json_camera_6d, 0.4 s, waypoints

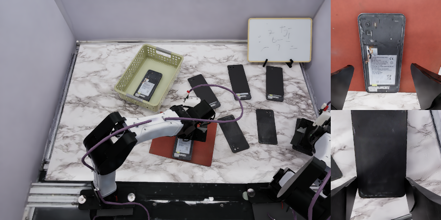R 530 132 928, 24 4 97, 90 36 -24, 75. L 80 94 961, 10 5 99, 99 13 -11, 92. Camera 940, -2 -49 -87
{"right": {"position": [0.530, 0.132, 0.928], "rotation": [0.364, -0.930, -0.049, 0.899, 0.365, -0.243], "gripper": 0.075}, "left": {"position": [0.080, 0.094, 0.961], "rotation": [0.136, -0.990, 0.038, 0.986, 0.131, -0.106], "gripper": 0.092}}

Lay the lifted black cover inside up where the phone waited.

{"right": {"position": [0.529, 0.134, 0.929], "rotation": [0.361, -0.930, -0.069, 0.899, 0.367, -0.237], "gripper": 0.062}, "left": {"position": [0.080, 0.101, 0.970], "rotation": [0.146, -0.989, 0.038, 0.984, 0.141, -0.111], "gripper": 0.092}}
